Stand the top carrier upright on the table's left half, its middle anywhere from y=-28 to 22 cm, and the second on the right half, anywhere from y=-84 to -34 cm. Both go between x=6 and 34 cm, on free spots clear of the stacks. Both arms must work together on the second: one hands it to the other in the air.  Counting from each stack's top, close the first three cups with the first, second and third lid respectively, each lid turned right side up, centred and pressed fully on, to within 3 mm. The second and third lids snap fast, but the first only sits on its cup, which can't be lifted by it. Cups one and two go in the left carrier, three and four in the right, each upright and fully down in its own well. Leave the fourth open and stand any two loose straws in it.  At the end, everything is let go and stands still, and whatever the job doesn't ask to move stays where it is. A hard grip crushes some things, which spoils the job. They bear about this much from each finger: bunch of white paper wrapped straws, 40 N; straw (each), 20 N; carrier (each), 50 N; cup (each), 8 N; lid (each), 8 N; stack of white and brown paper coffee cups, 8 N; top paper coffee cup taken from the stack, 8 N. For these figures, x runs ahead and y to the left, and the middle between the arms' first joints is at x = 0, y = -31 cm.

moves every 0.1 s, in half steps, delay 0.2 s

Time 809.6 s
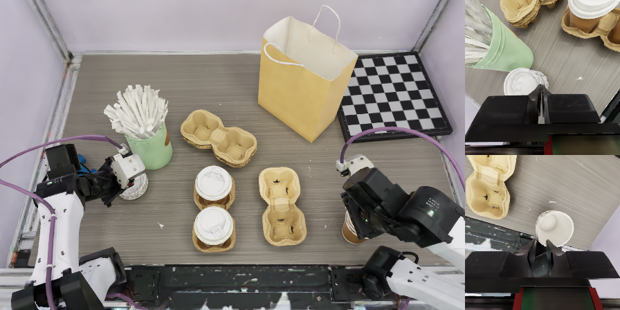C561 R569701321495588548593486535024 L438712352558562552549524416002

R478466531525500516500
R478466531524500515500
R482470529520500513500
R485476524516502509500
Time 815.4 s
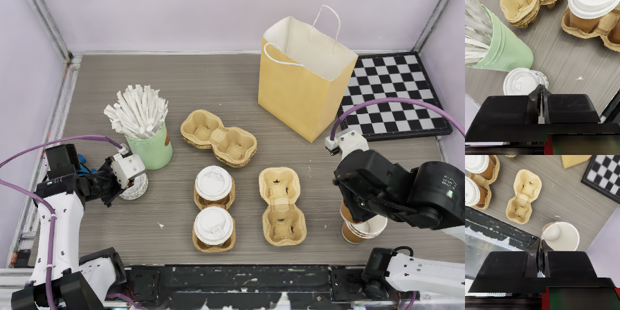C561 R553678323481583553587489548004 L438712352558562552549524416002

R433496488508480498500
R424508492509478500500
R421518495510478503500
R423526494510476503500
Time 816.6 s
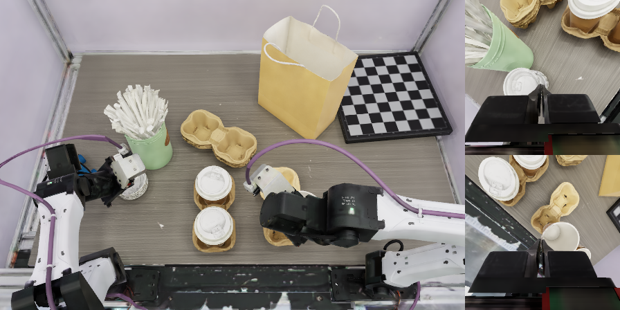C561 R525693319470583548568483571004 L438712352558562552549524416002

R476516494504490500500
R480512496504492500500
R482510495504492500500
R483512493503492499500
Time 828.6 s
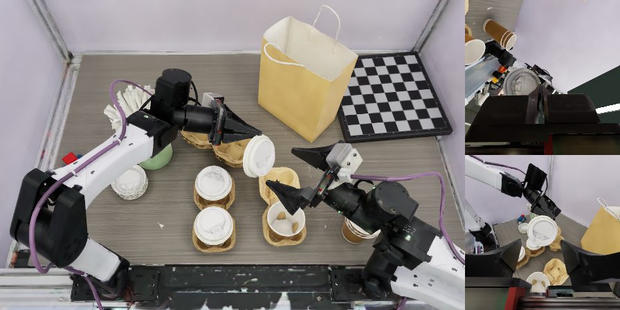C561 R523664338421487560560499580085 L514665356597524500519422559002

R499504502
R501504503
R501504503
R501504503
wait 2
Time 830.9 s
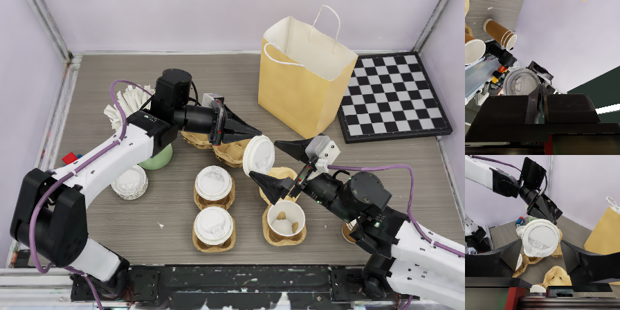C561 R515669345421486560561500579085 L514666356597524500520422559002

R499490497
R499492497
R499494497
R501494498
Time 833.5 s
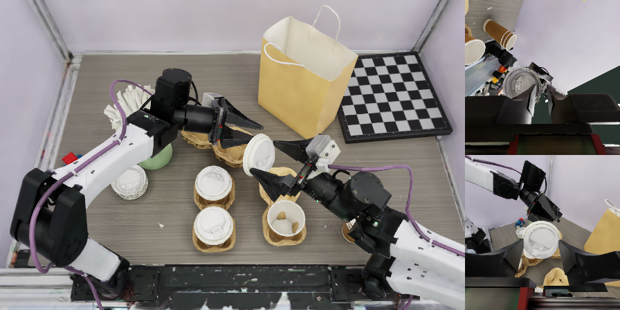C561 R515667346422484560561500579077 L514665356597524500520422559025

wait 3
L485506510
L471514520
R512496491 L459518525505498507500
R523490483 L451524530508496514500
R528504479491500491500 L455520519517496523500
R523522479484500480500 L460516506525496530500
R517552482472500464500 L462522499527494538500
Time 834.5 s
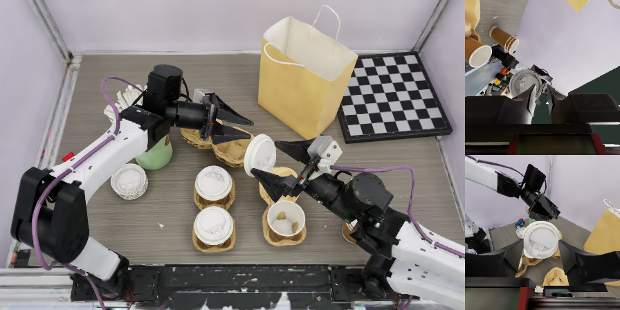C561 R517665344422482560561500579077 L508667361596527503521420556025

R513568484463502455500 L461526497530490544500
R517566477461502451500 L455524498534486546500
R523564471461502451500 L449520497537486548500
R527566472461502451500 L446516498540486547500
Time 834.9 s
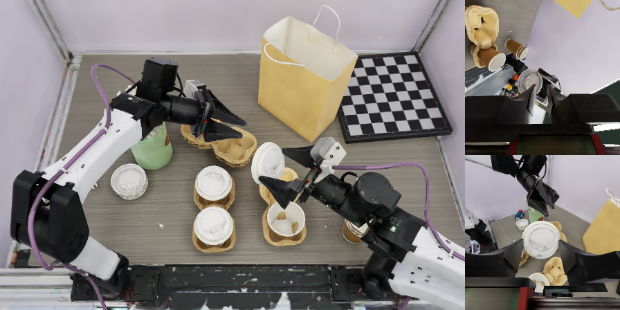C561 R519671341421501561561500579077 L504669362591542508534418546025

R530572471459504450500 L444516499540486547500
R530576471457504449500 L443520500537484548500
R529574468457504449500 L440522501537484548500
R532568467457504449500 L439520503539484549500
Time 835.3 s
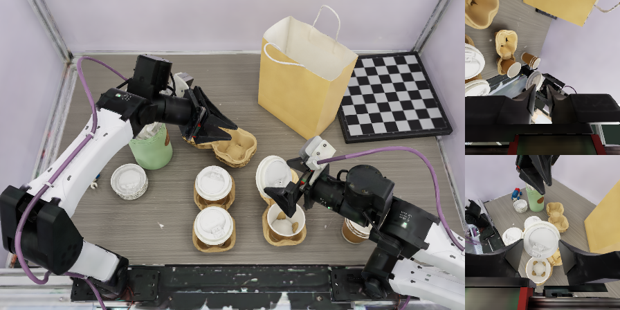C561 R522679338425528559562500579077 L498670361580556521548419533025

R534562467458504452500 L439518503540486547500
R535558465460504453500 L437516502542486548500
R536556463462504454500 L434514504542486548500
R536554463462504454500 L429518504539486549500
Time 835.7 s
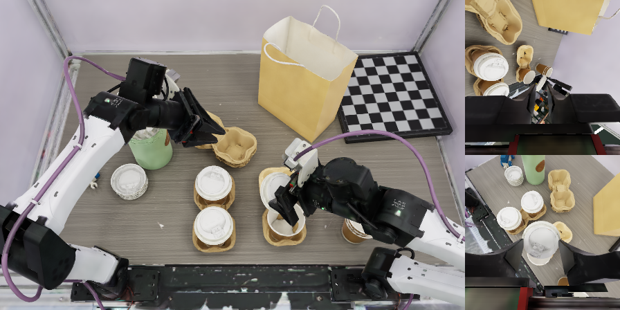C561 R525689335435555552563500578077 L491672361567566535562425523025

R536550463462506454500 L426524505539484549500
R536548463462506454500 L424532506536484550500
R536546463463506455500 L420538504535484552500
R531528469474504468500 L417540505535482552500
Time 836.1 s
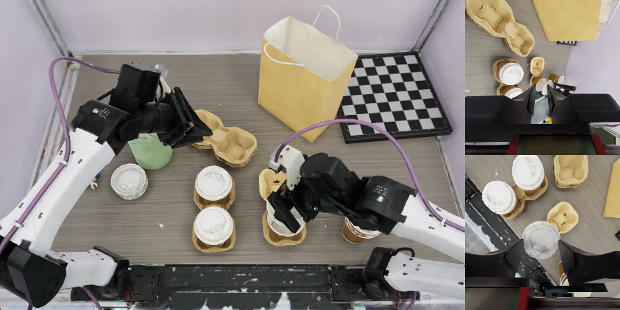C561 R529700331453579539564500577077 L482672361551568552576436510025

R524512477484504480500 L416538506535482552500
R516492484493502492500 L414536507536482550500
R510484490 L413530513539482549500
R507482492 L411528517542482548500
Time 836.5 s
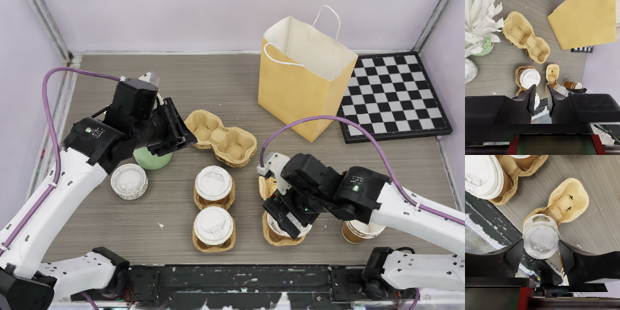C561 R531705328463587532564499576077 L474676359536569563586450506025

R507482492 L411524517545482547500
R506484494 L410522519545482547500
R505492496 L410518519543482547500
R505498498 L431508521535484535500
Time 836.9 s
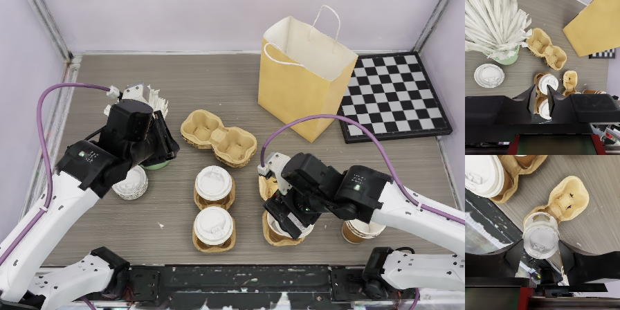C561 R532702327463587532565499576077 L461681359518562577595469502025

L437508522531484531500
L444508524527484529500
L445512520526486528500
L454508518521486521500
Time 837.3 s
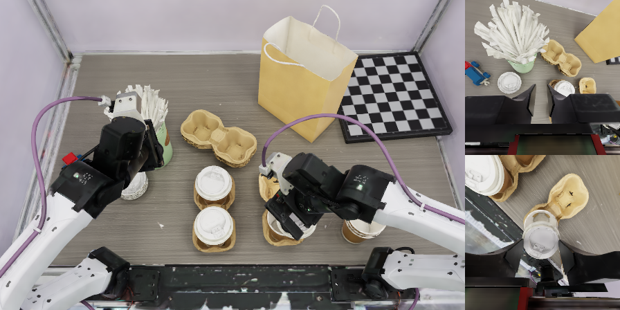C561 R532702327464588532565499576077 L455682360509554584598481501025

L461504522518488517500
L468502526516488513500
L467508527512488511500
L469508526510488510500
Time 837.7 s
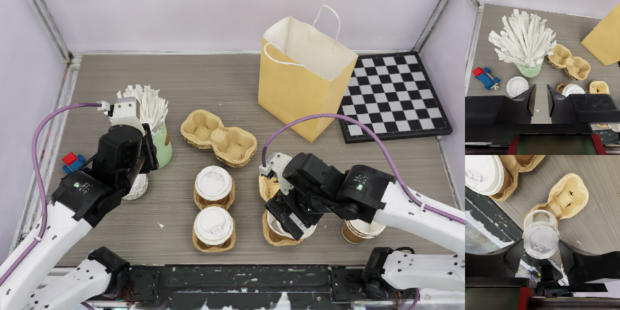C561 R532702327464588532565499576077 L451683361505549587599488501025

L472510526510488510500
L475512525509490509500
L478512520508490507500
L480512516506490506500
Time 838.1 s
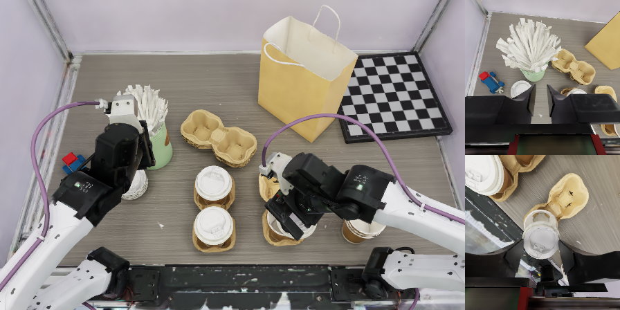C561 R532702327464588532565499576077 L449683364502545589600491502025

L485510510504492505500
L487510507504492505500
L487512507503492504500
L485512506503492504500
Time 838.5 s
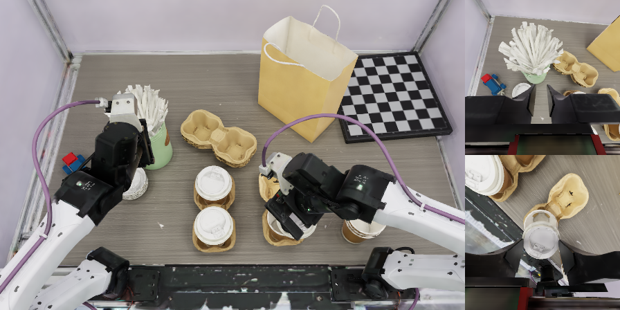C561 R532702327464588532565499576077 L448683366501544590600493502025

L486510504503492504500
L489504503502492501500
L492500502502494501500
L495498502
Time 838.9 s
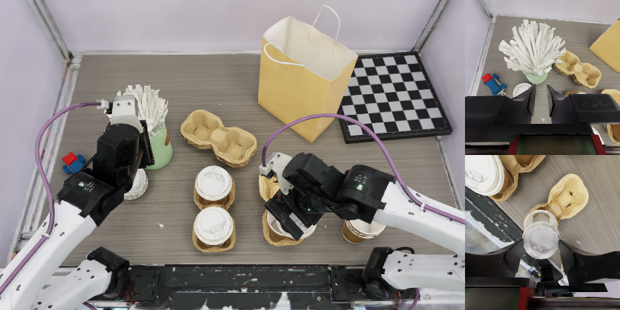C561 R532702327464588532565499576077 L447685366498544590600494505025

hold
hold
hold
hold
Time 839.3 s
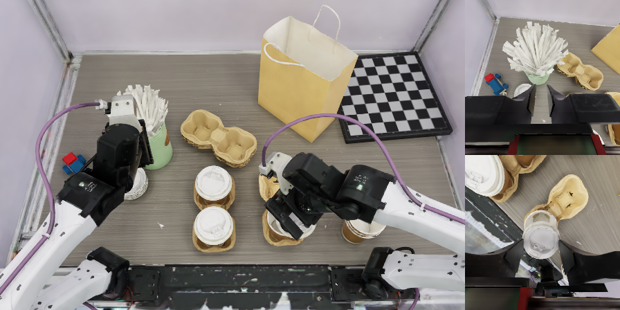C561 R532702327463587532565499576077 L446684366497543590600495506025

R494506503503500506500
R489512508506500510500
R486516508508500511500
R492522507508500511500
R495528504505500507500
R497528505505500507500
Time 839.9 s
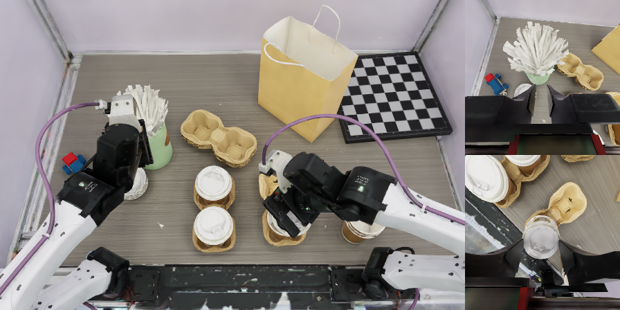C561 R530702329459584535565500576077 L446684366497543590600495506025

R495528504506500506500
R499526502
R500522500
R504518500
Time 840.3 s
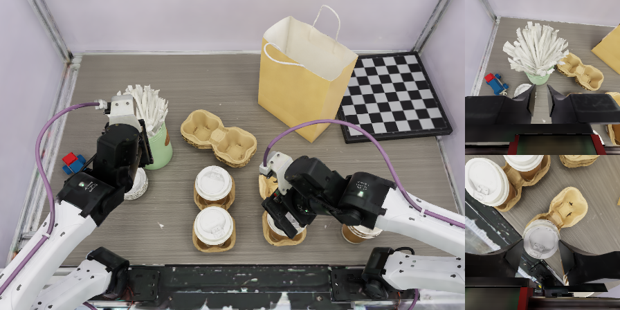C561 R528704330455581537565501576077 L446684366497543590600495506025

R505516498
R509518496
R510520494
R510518494
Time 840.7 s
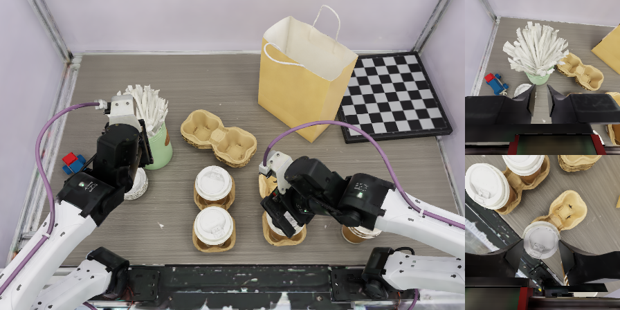C561 R528704330454580538565501576077 L446684366497543590600495506025

R506510497
hold
hold
hold
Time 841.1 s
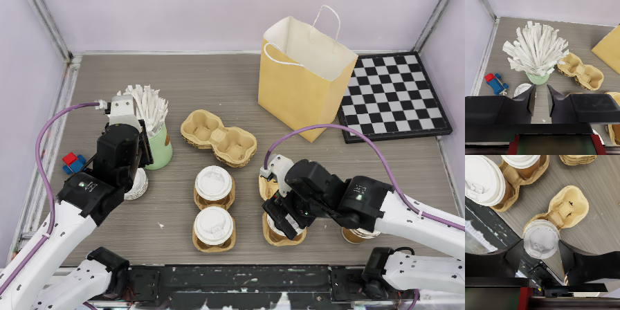C561 R529707330456581538565500576077 L446685366497543590600495506025

R500502500
R498506499
R498510499
R497512501
R496512503
R495512502
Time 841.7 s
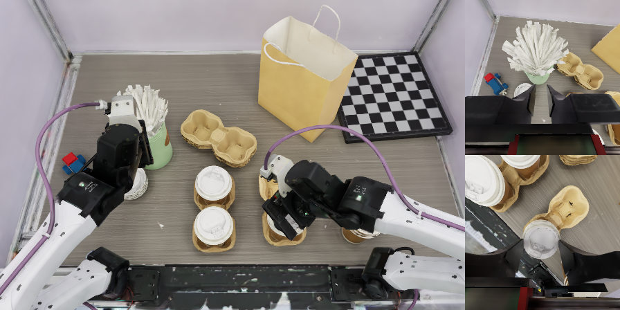C561 R529708330456581538565500576077 L446685366497543590600494506025

R495514502
R497516501
R500520500
R502522496
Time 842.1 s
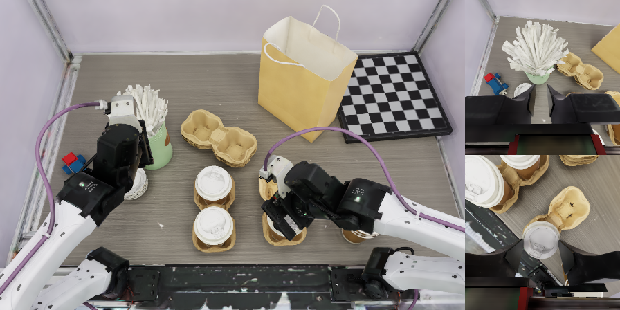C561 R528708330455580539565500576077 L446685366497543590600494506025

R505520496
R505518496
R505514496
R506512494
